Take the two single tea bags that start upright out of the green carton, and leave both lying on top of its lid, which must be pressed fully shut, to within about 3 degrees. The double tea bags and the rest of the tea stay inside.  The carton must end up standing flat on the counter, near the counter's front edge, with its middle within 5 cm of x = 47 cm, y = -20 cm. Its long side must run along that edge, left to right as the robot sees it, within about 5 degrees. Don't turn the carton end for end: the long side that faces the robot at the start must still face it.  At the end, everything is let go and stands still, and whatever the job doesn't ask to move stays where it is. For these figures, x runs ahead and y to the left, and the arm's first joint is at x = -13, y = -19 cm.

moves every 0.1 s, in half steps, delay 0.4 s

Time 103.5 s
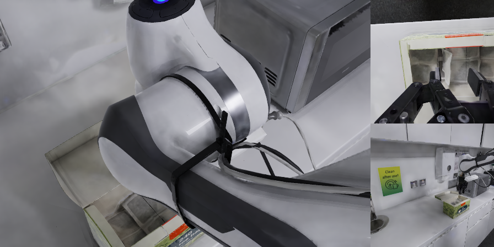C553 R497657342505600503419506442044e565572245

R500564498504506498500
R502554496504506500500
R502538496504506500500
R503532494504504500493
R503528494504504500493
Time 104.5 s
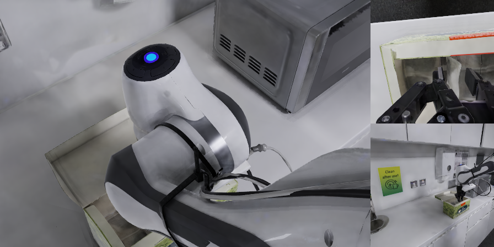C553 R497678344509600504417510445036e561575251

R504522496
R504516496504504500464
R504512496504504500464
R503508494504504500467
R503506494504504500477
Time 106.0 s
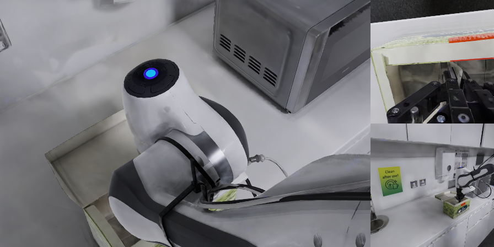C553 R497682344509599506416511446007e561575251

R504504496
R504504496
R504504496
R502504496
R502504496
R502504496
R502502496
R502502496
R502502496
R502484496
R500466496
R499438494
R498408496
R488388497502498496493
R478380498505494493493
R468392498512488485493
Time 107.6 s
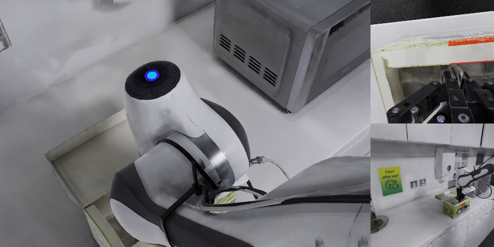C553 R497681343509599506416511447007e561575250

R462404498519484474493
R458416501525482467493
R454420501526482465493
R465438508519488476493
R476456517513494487493
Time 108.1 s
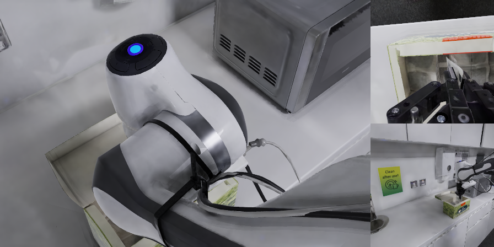C553 R495666340515598510419518443007e562573246

R489472523507500493493
R497480528504502496493
R497480527
R495478525
R492480521
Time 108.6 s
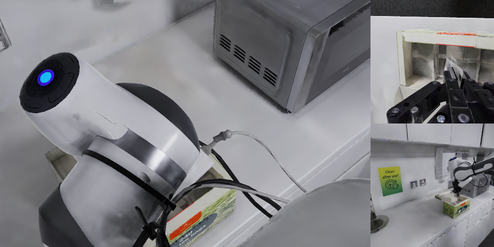C553 R489658337526594521428533439007e560573244

R492484515
R493488507
R494494501
hold
hold
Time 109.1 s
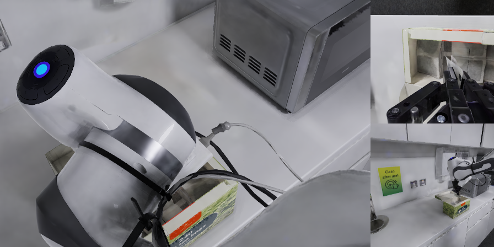C553 R490657340528594522428535440007e559574245

hold
R504502498
R504502500
hold
hold
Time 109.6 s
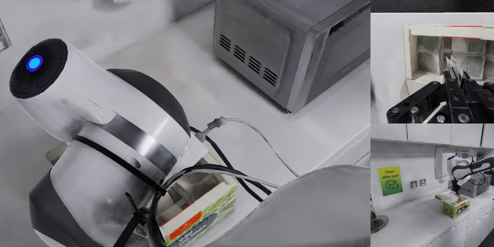C553 R489656341528594522428535441007e558574246

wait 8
R479496490507496493493
R456494481515492488493
R430492470520490482493
R413494461524488477493
R414496465521490475493
R408496472523490475493
R407494478523490475493
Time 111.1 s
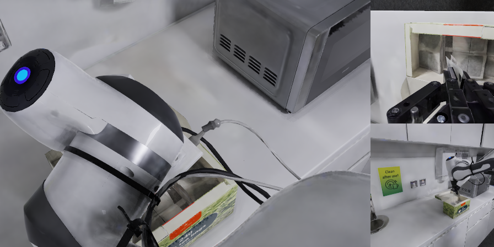C553 R485655339531591529432542440007e556575246

R411494482522492477493
R409496480521492475493
R405498480523492475493
R411498482522492477493
R408510484523492475493
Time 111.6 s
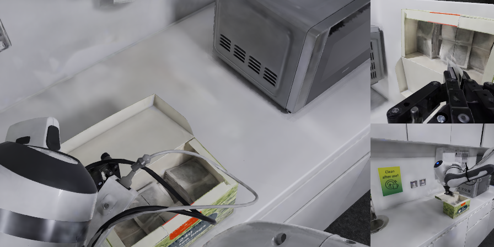C553 R470654331540579546445561443007e548578245

R404518489527492473493
R421520495522494477493
R422538503522496479493
R425550512524496479493
R428552518526496479493
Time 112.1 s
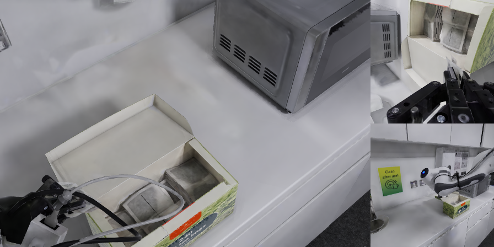C553 R456653326546563562460577451007e535586246

R432566522528496479493
R434574525528496479493
R439578529528496479493
R450578540524500483493
R459578547521504488493
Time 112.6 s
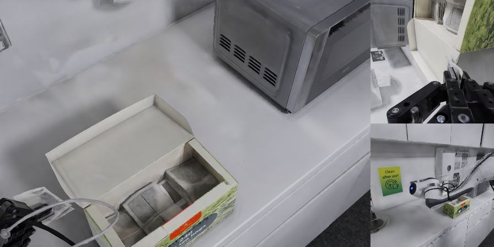C553 R443661327549547574474589462007e521600246

R469570548515506490493
R482562556511508493493
R495558561509508495493
R498548557508508495493
R511534563504508496493
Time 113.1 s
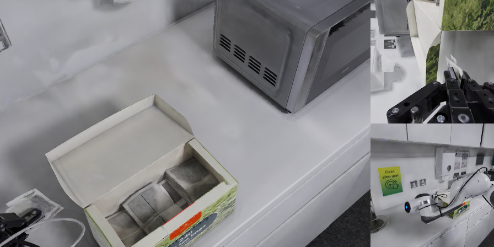C553 R436676335551531580484595474007e511617248

R522522570502508496493
R530508575500508496493
R533502581498508496493
R519478562498504496493
R501460544
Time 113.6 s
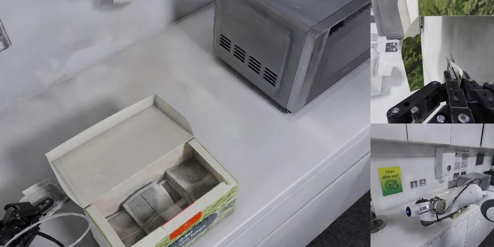C553 R439685346556526579483596480007e507630252

R488438519496496496493
R482422502496494496493
R491406487496496496493
R504390477497496494493
R521384457497498494493
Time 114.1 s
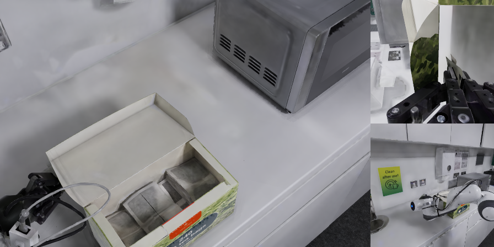C553 R445680358560526576482597481007e509632256

R540386439497498492493
R557400419495498491493
R572414403495498491493
R583442398495500492494
R589468396496500496493
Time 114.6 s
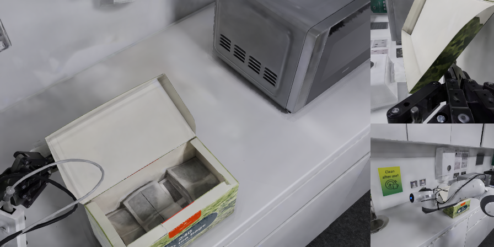C553 R444662357558527577481596481007e511622254

R584486406
R596500423
R608508438
R601512453
R602512479
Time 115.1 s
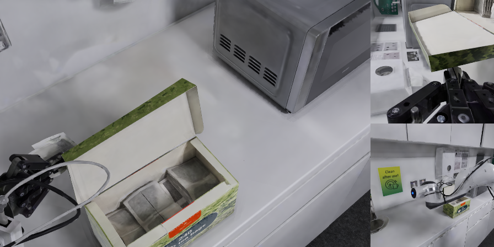C553 R453649343558525578484597481007e520601248

R603510503494500501493
R599510519492498503493
R600516529494498503493
R600520531494498505493
R585520525496496502493
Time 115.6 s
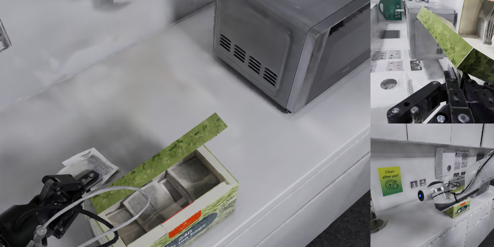C553 R468648337560523577486597482007e530589244

R564536515
R545546505498494502493
R526544499
R514542496
R508538499
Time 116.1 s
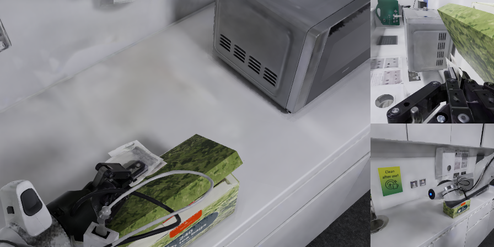C553 R485651343561525576485597480007e539582244

R504534502
R502532502
R498530504
R497530506
R497530506
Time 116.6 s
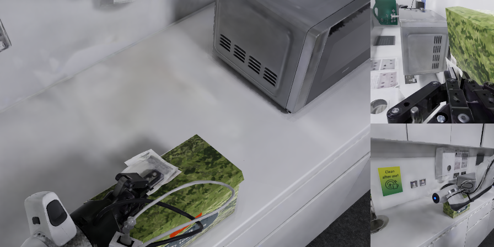C553 R488658342559525576485597480007e541581244

R495532509
R495530509
R495524509
R495520509
R495520509
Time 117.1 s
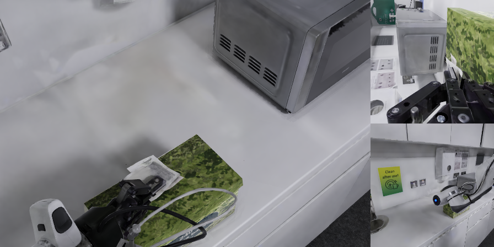C553 R489661342559525577485597480007e540582244

R495520509
R497520508
R497520506
R497520506
R496520504
R498510502491502507493
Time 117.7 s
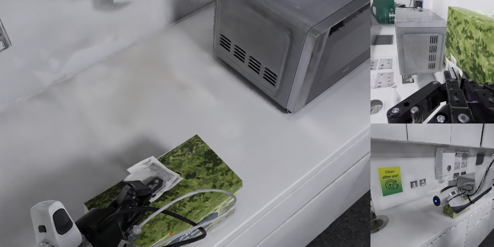C553 R489662342559525577485597480007e540582244

R498502498483504512493
R501486494472506521493
R504470485461508528493
R506456481455508531493
R508450479453506533493
R506460479456504535493
R504474479456504535493
R504484481458502537493
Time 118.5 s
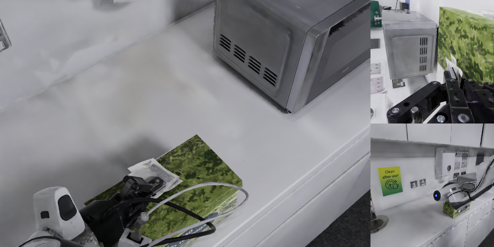C553 R489661342558541570472591469007e544580244

R502490482458502537493
R502490484458502537493
R502490484458502537493
R502490484458502537493
R500488482458500537493
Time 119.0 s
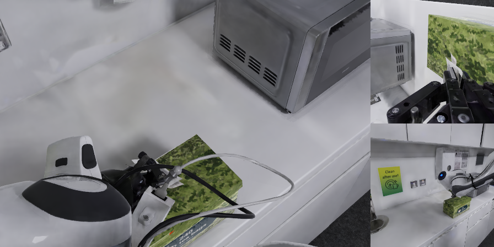C553 R490657340547569555451572451007e554574242

R498488482460500539493
R496488484460500539493
R494488485460500539493
R494488485460498541493
R492488485462498540494
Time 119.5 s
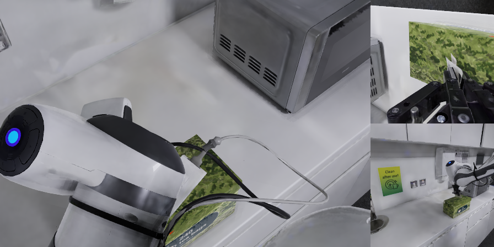C553 R492658339531589533435545440007e560572241

R490486485462498540493
R488486485462500540493
R486486485462500542494
R488488485462498542493
R488490483462498540493
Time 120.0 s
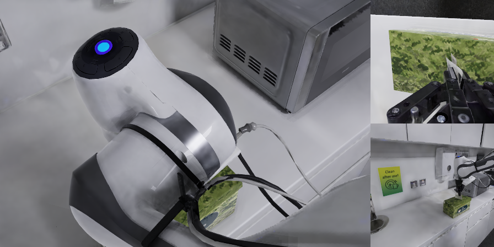C553 R493659338510599510425514436007e564572242

R486502479462496540494
R479514476462494542494
R475520477466494540494
R475522477470494538494
R477516478477494531493
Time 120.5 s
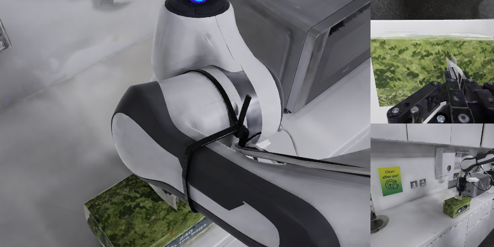C553 R493659337485598489422481440007e566572245

R479516476481492524494
R481512476486492516493
R481510478489490511493
R481510478491490507514
R483508478493490507508
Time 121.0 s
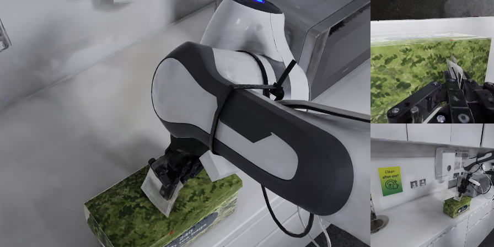C553 R491662336465590475428457446007e566573248

R484508480493490507508
R482500482495492507500
R485492488497494506500
R489486493498496504500
R496484498
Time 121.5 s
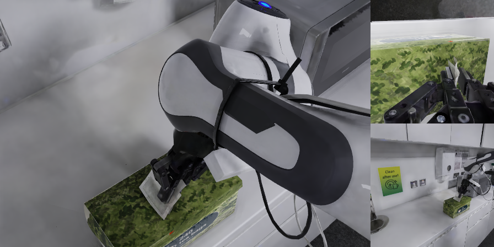C553 R491665335464589472429454446014e566573249

R498488500
R500492502
R502496502
R509482505
R517468510
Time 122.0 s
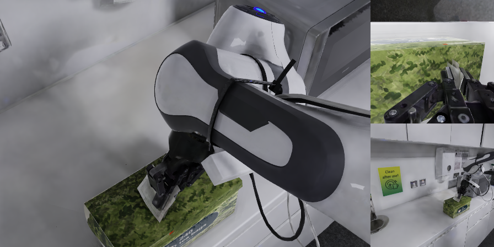C553 R489664333463587469432452445015e565574250

R524454515
R528448521
R524462515
R519480510
R513496505502502496485
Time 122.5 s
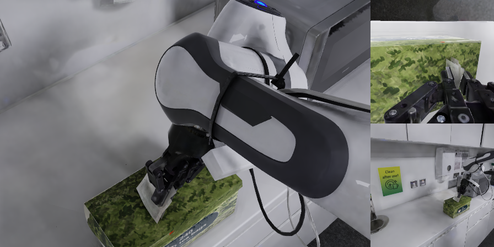C553 R489661334462587469433451445015e565573250

R510504501500500496485
R510504501500500496488
R510504501
R508504503
R508504503
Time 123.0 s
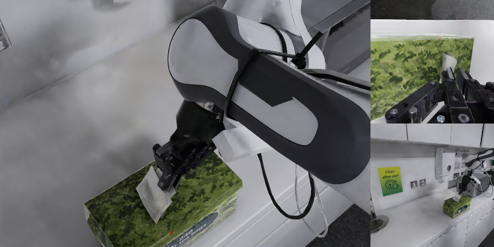C553 R491655336461587469433450445002e566573250

R506504503
R504502502
hold
hold
R509500509496502504498
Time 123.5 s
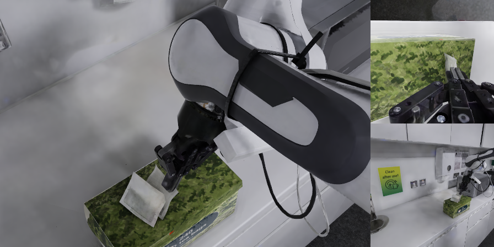C553 R492656336462587469433451445002e567573250

R520500518493502509498
R536500530486502518498
R543500544481500526498
R544506551481500530498
R536510554483498530498
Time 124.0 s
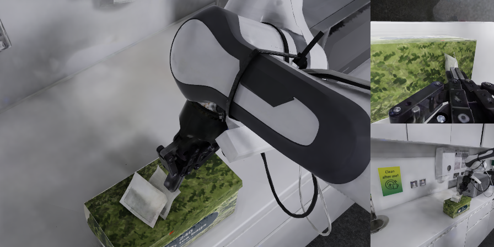C553 R494656336462587468432451446002e567574251

R523512548485498526498
R506508534490496519498
R499506528494496517498
R499506526496498517498
R501506528496498517498
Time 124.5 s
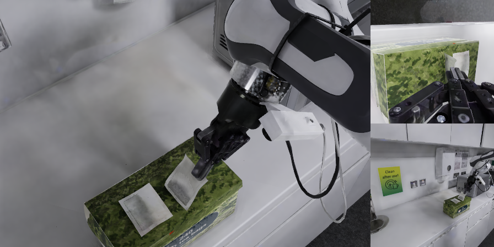C553 R505656342451577459438437454002e568576257

R505506528496498515498
R505506528498498514498
R505508528498500514498
R503508526498500514498
R503508524497500512498
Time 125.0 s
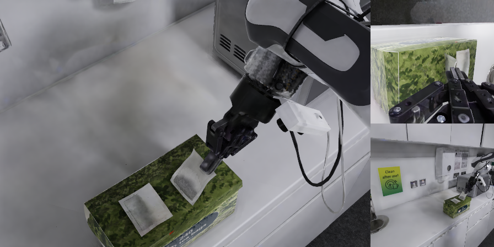C553 R508657345447572455442431457002e568579263

R498506520499500510498
R494506519501498508498
R492506515503498508498
R492506515503500508498
R491506513503500508498
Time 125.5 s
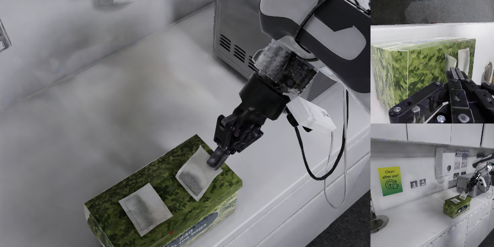C553 R510658347444568453445427459002e568580266

R491506513503500508498
R491504513503500506498
R493504511
R495504509
R496504504
